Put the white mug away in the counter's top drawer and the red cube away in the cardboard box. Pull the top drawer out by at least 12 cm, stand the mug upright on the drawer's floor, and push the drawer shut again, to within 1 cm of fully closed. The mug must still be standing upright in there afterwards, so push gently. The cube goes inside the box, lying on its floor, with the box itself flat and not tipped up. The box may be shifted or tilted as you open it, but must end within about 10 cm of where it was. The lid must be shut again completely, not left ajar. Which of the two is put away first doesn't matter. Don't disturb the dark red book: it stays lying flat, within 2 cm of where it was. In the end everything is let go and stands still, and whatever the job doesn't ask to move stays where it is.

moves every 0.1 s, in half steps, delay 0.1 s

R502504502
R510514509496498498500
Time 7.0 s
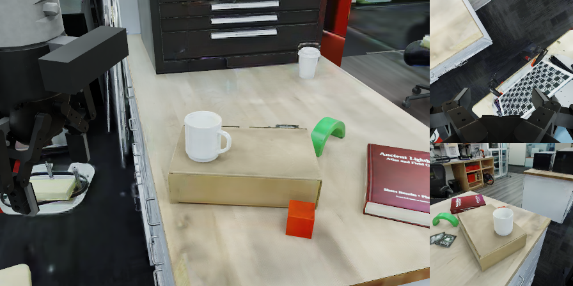C532 R460568333499600501472500404085

R519532519492496496500
R530554534486494493500
R539576550481492489500
R544598571477490485500
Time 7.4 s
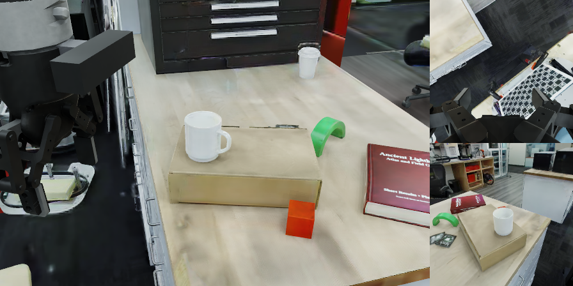C532 R462570335501600498474498404085

R545616593475488481500
R538632614473488474500
R525642634474486468500
R506650649476486463500
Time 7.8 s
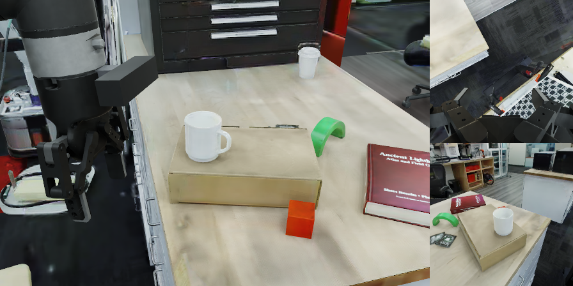C532 R468583345509599488478490403085

R483654659478486457500
R459652664485484453500
R435648663491484449500
R411640653497484448500
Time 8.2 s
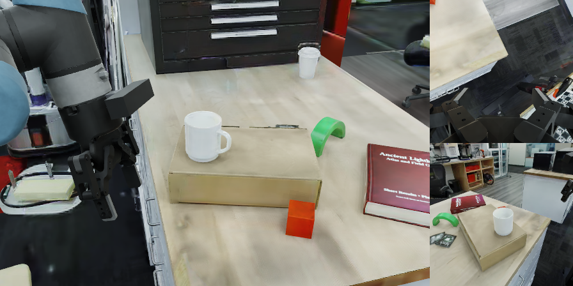C532 R469598361524595480481485403085

R394628638501486448500
R381616622507486452500
R376600601511486455500
R379586579512488461500
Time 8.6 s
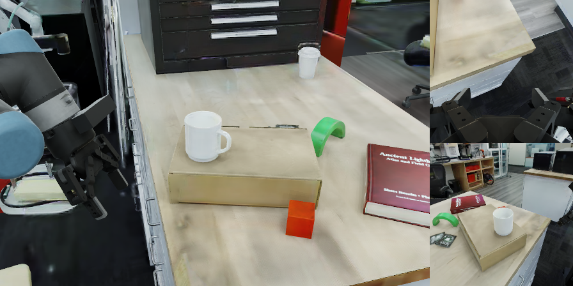C532 R457615381548586482484489402085

R390570560514488467500
R407554543512490473500
R430540526509492480500
R453526513505496488500
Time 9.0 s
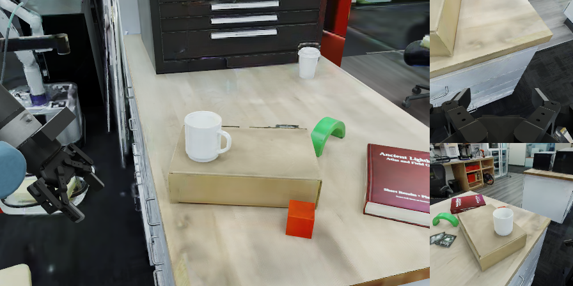C532 R446623390560579489488495401085

R472518504502498494500
R484512499
R490508497
R494506496
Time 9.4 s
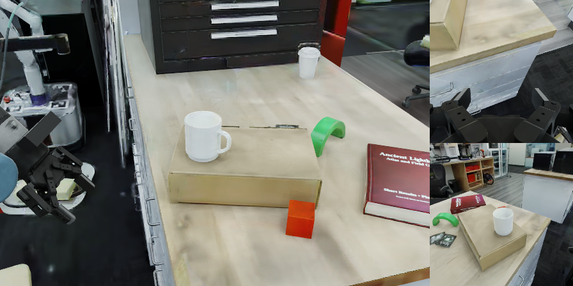C532 R440626392564576492489499401085

R496506496
R496506496
R498504496
hold
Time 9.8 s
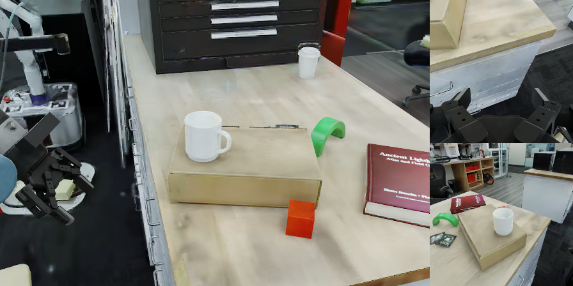C532 R440626391564576492489499401085

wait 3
R502502506504502500500
R507512522512506501500
R514526545526516501500
R522542573542526502500
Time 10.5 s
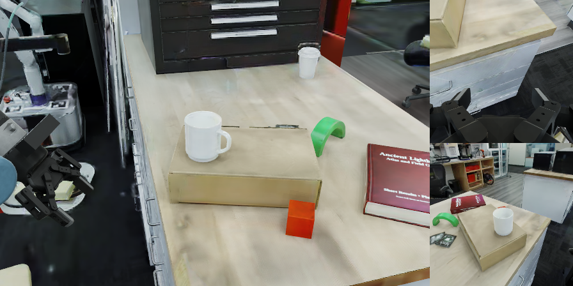C532 R440627391564576492489499401085

R532560600560536503500
R539576622576546506500
R544592639588552509500
R546604649595556513500
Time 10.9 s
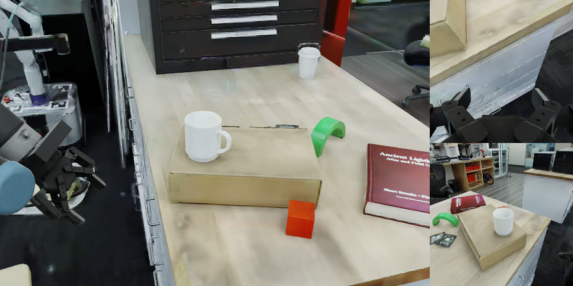C532 R443634402562578501475521405085

R546614649601560516500
R544618645601560520500
R541620634601558522500
R535616620597554523500
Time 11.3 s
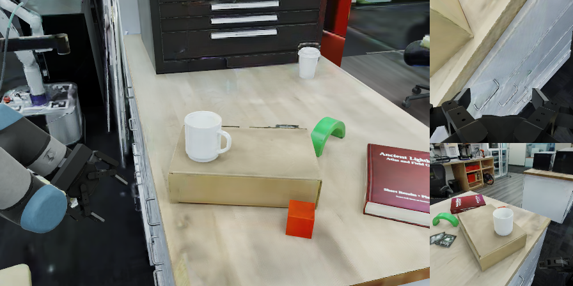C532 R448647420560578518453553429085

R528608602589548525500
R521594583579540522500
R516578565565532520500
R511556547547524515500
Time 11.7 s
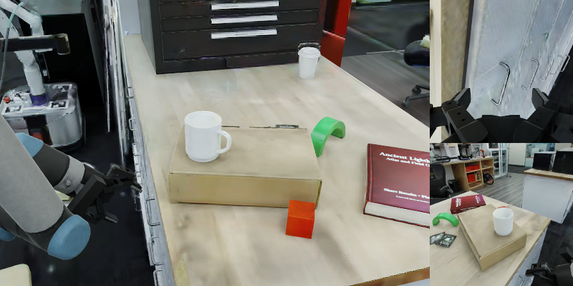C532 R451661432558574534435567464085

R508536531532516510500
R507520518518508507500
R505510510510504505500
R506504506
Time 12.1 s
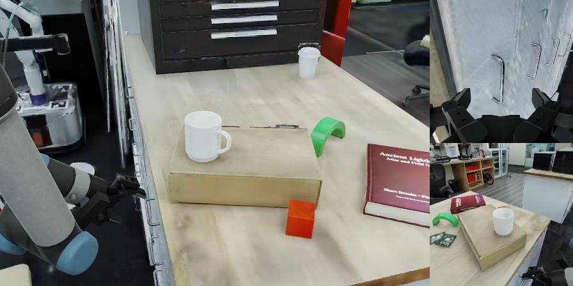C532 R452666436557571541430568479085

R504500504
R504500504
R504498502
hold
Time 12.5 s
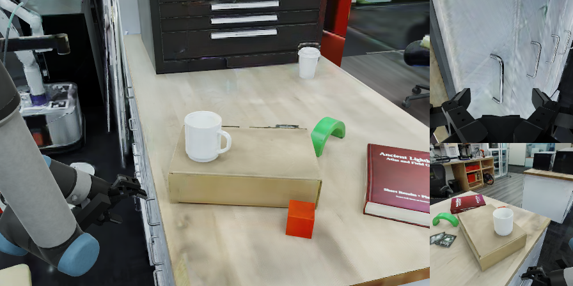C532 R452667437557571542429568481085

hold
hold
hold
hold
R504510506500500500460
